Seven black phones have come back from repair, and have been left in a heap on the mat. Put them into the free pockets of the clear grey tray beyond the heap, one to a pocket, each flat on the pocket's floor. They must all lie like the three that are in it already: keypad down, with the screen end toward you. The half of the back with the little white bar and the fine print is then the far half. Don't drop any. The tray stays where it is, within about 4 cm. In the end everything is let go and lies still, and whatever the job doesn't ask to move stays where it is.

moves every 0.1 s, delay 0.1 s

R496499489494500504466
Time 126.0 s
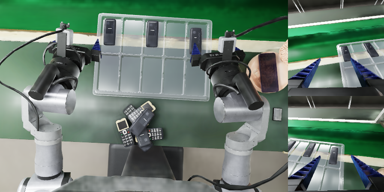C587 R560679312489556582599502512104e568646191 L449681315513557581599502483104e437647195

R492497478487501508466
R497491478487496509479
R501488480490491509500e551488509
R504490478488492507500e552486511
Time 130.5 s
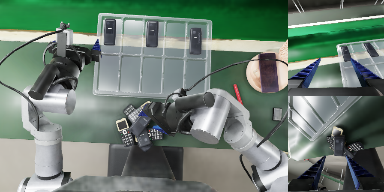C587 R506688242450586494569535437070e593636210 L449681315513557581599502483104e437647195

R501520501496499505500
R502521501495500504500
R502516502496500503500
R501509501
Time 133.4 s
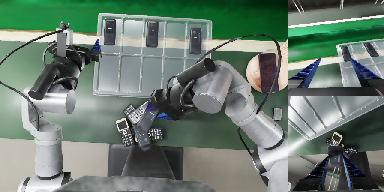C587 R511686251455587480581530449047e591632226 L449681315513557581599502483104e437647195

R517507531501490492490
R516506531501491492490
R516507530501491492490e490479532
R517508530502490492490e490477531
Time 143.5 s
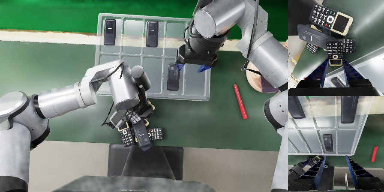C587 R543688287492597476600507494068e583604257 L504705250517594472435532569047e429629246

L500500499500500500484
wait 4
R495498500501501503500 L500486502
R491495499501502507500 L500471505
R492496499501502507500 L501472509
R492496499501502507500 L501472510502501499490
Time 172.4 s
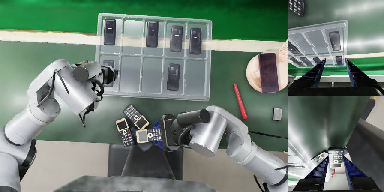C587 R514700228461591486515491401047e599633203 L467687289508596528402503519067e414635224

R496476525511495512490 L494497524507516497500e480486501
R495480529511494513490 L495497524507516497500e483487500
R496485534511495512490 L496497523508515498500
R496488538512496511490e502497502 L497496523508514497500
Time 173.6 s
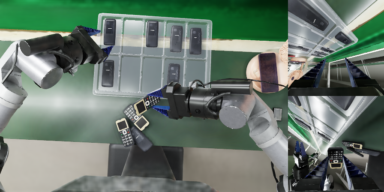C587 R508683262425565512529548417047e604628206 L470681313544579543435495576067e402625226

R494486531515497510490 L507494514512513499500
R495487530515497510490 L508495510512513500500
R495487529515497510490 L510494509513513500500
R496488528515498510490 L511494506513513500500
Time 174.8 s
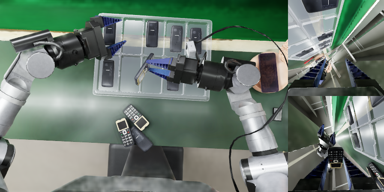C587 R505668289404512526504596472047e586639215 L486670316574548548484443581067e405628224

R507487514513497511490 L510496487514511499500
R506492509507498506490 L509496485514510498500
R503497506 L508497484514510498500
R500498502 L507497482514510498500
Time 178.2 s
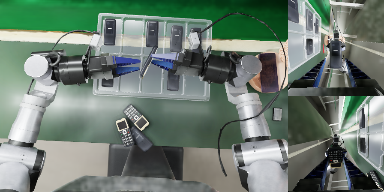C587 R507664293403498523495599486047e580638223 L501663288598509516506401514067e420640217

L512499502
L510499502500500499500
L509499502
L508500502
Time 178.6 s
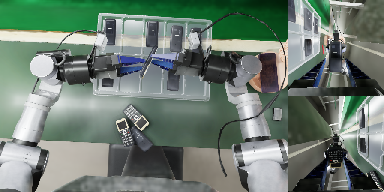C587 R507664293403498523495599486047e580638223 L504663288598508516506401514067e421641218

L508500503
L507500502
L504499501500500499462
L502499501500500500462
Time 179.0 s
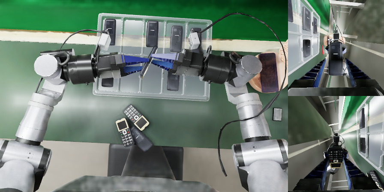C587 R507664293403498523495599486047e580638223 L507664288598508516505401514061e423641219

L501499501500500500475
L501499501500500500484
L501499501500500500484
L501499501500500500484
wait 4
R499500500500500500524
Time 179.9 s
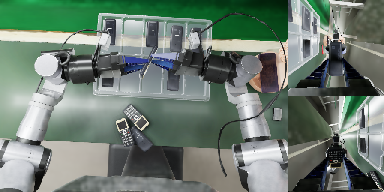C587 R507664293403498523494599486047e580638223 L507663289598508516505401514047e423641219

R499500500500500500524
R500500500500500500518
hold
hold
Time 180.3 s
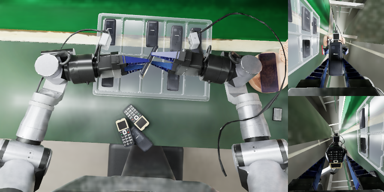C587 R507664293403498523494599486069e581638223 L507663289598508516505401514047e422641218

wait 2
R515501497 L499501498502499505490
R530501493 L498501496503499510490
R538501493 L497501494504499512490
R524500495 L499501496503499507490
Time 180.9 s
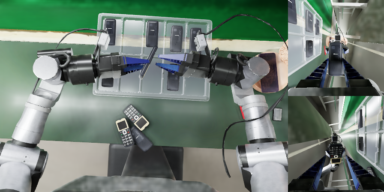C587 R514664291403498523495599486069e584637221 L507664288597516518514402512047e420640217

R522497492 L500504498503499507490
R527494486 L499508500503499510490
R533493483 L499507501505499512490
R520495489 L500505500503499507490
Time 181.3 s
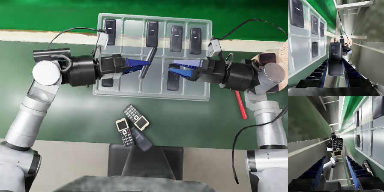C587 R525663287403498523495599486069e589636218 L506666288594527521527404507047e416639216

R507498496 L502508504504499510490
L502517510505498516490
L503515514507498518490
L502515515507498517490
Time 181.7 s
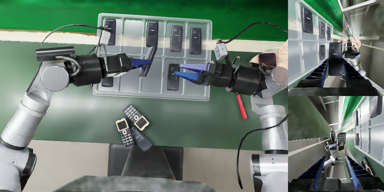C587 R528662285403498523495599486069e591636215 L507671291587543526544410502047e414637218

L500515516507498517490
L499515517507498518490
L497515518507499518490
L496515518507499518490
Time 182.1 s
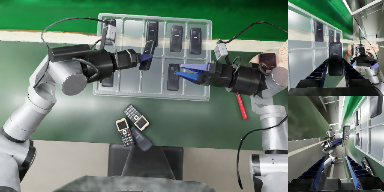C587 R528662285403498523495599486069e591636215 L506678298572560534566425495047e415635224

L494515519506498518490
L493515518506498518490e518503514
L491515520505498518490e520503514
L490516519504497518490
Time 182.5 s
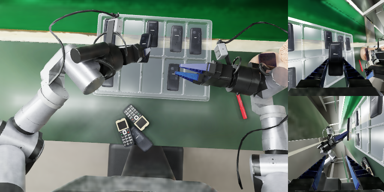C587 R528662285403498523494599486069e591636215 L503684306553573543583445491047e421635231

L487515521505497519490
L487515519505498519490
L486515520504498519490
L486516520504497519490
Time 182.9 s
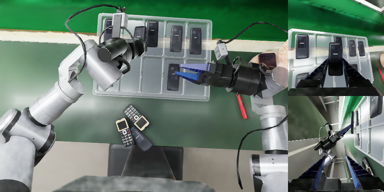C587 R528662285403498523494599486069e591636215 L497690315530581551595470492047e429635237

L485516519504497519490
L484517516503497519490
L488518512502498513490
L494519507501500507490
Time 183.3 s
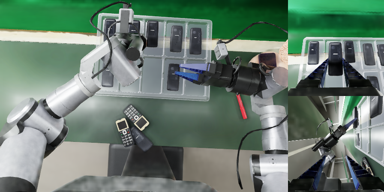C587 R528662285403498523494599486069e591636215 L492697322507582556600495494047e437634242

L495517505501500504490
L497513503
L499511502
L499510501
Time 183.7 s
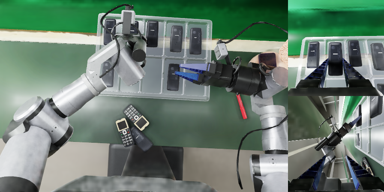C587 R528662285403498523494599486069e591636215 L491703324503582557600500495047e441634243

L499509500
L499508500e498497504
L499508499e498496505
L497507502
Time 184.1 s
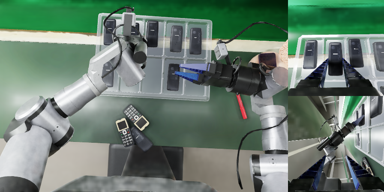C587 R528662285403498523494599486069e591636215 L491706324503582557600500495047e441634243

L498505501
L498502501500500500514
L500500501500500500509
L499500501500500500506
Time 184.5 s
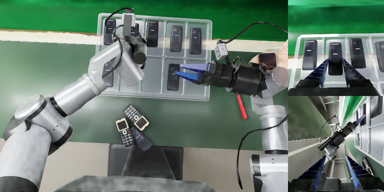C587 R528662285403498523494599486069e591636215 L491708324503582557600500495052e441633244

hold
hold
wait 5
L494492498496493497500
L489484497492486494500
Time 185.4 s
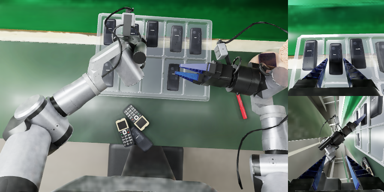C587 R528662285403498523494599486069e591636215 L490707323502584555600499498056e440633244

L486477497491484493500
L486476493490485493500
L487478489490485493500
L489481487490485493500
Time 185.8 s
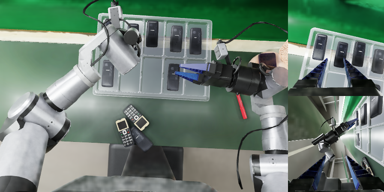C587 R528662285403498523494599486069e591636215 L484700321499590544598492519056e439631246

L491485483490485494500
L491487481490484494500
L494490478489484494500
L494494475489484495500e493498500
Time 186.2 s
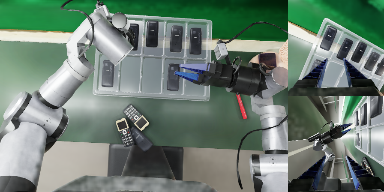C587 R528662285403498523494599486069e591636215 L480694314499596529590488542056e437630247

L498495474490484495500e493498500
L497494476490485495500
L500494476490485495500
L500496476490484495500
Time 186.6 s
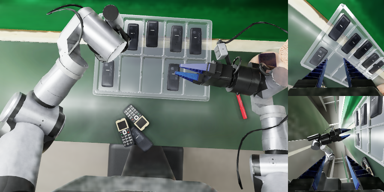C587 R528662285403498523494599486069e591636215 L478691304501599514577490563056e435630247

L504496477490484495500e494498500
L504496478490483495500e491496502
L503495481491484497500
L505495481491484496500
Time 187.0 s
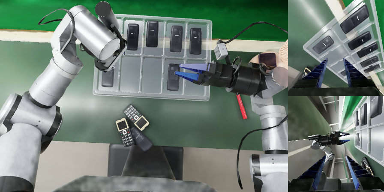C587 R528662285403498523494599486069e591636215 L479689295506600501558496581056e434630246

L507497481490483496500
L508498482490483496500e493498500
L510498484491483495500e489496501
L506498488492483497500
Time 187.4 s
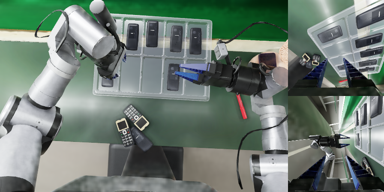C587 R528662285403498523494599486069e591636215 L482688287514598488533507594056e433631245

L510498487492483496500
L511499487491483496500
L507499486491484498514e491499498
L502500485491484500514e487496499
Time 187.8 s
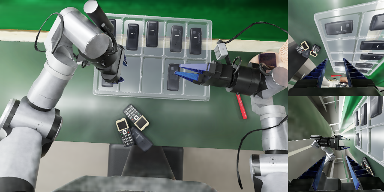C587 R528662285403498523494599486069e591636215 L486687283522596482512516598058e432631244

L493501484491485505509
L491501480489486507500
L489501478488486508500
L490501478489486507500e487495500
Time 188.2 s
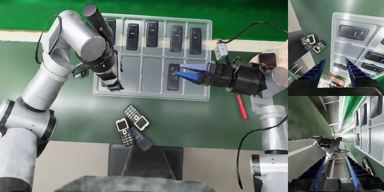C587 R528662285403498523494599486069e591636215 L483687276520594473488530595069e429631243

L489502477489486508500e484493500
L490502478490486508500
L493501479490486507500
L493502477489486507500
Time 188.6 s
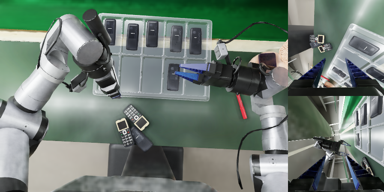C587 R528662285403498523494599486069e591636215 L479687266517591462462542582069e424629243

L493503478489486507500
L494504478489486507500
L495504478489485507500e489497497
L496504478488485507500e488496497
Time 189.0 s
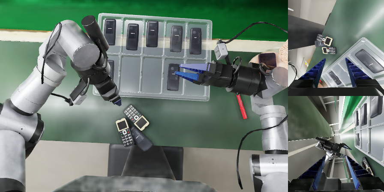C587 R528662285403498523494599486069e591636215 L477687259518586453444548567069e422629241

L496505479489485507500
L498505480489485506500
L500504480489485505500
L501504481489484505500e488496496
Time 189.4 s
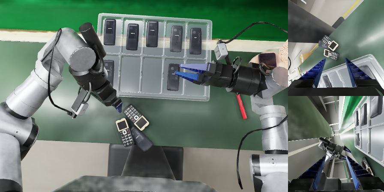C587 R528662285403498523494599486069e591636215 L476689252521580444426550545069e418629239

L502504481489484505500e486493497
L499505483489485506500
L503504484488485505500
L503505484488484505500
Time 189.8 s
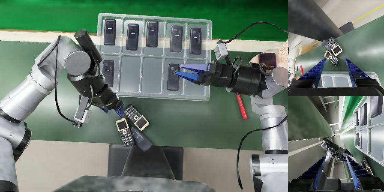C587 R528662285403498523494599486069e591636215 L477690245529573438415549518069e414628237

L506505486489484504500e490495496
L506504487489485503500e488493498
L500504493493492503500
L502503494494493502500
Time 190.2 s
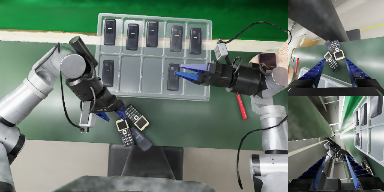C587 R528662285403498523494599486069e591636215 L479691240539565435411545492069e411628235

L504503493493490503500
L505504493493489502500
L503502495495494501500e495497500
L503501494493493502500e497496502
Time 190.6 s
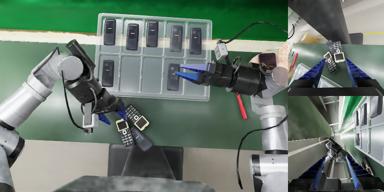C587 R528662285403498523494599486069e591636215 L481692238546561435412542477069e411628233

L503502495491491504500
L503502494491492503500
L502501495495496502500
L501501497
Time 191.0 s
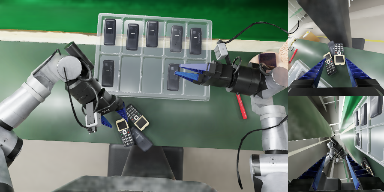C587 R528662285403498523494599486069e591636215 L481693237550557434413535465069e410628233

L501501498
L500501498
L500501498
L500501498
L500500498
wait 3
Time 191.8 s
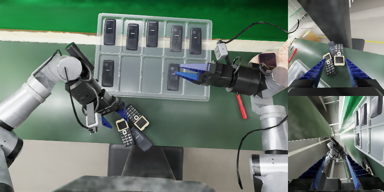C587 R528662285403498523494599486069e591636215 L482693237550556434413534464069e410628233

hold
L501509494500500499486
L502517489500500499486
L503520486500499500492
L503517489
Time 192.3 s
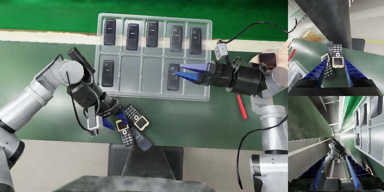C587 R528662285403498523494599486069e591636215 L482698233550556434414535464056e411630231

L502513491
L502511497
L503510500
L503509501
